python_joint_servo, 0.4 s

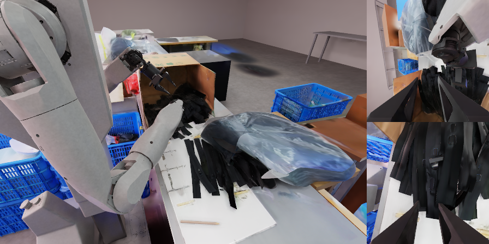R joints -14 -16 48 100 44 -38 80, 395 108 28, -8 41 -91, 98 18 0, 38. L joints -5 28 -19 -144 -71 31 80, 411 102 283, 68 -27 -69, -71 2 -70, 43. Camera 174 -689 628, 30 79 -54, 94 -35 0
right.servo_j([-0.247, -0.272, 0.835, 1.740, 0.770, -0.656, 1.394])
right.gripper.move(0.038)
left.servo_j([-0.089, 0.482, -0.338, -2.521, -1.233, 0.545, 1.390])
left.gripper.move(0.043)

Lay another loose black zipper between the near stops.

right.servo_j([-0.236, -0.267, 0.834, 1.719, 0.763, -0.639, 1.377])
right.gripper.move(0.039)
